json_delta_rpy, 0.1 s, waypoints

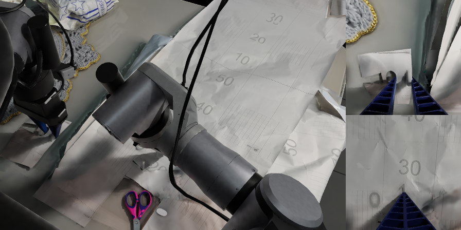R 398 -21 13, 34 0 -94, 0 -100 0, 1. L 307 236 19, -2 0 -100, 5 -100 0, 30. Camera 64 -226 711, 50 28 -82, 49 -87 0

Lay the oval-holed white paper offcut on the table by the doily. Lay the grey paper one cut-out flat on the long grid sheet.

{"right": {"position": {"x": 0.4, "y": 0.3, "z": 0.1}, "rotation": {"roll": 0.2, "pitch": 0.0, "yaw": 0.0}, "grip": 0.00}, "left": {"position": {"x": -0.8, "y": -1.9, "z": -7.0}, "rotation": {"roll": -0.3, "pitch": -0.2, "yaw": 0.5}, "grip": 0.24}}
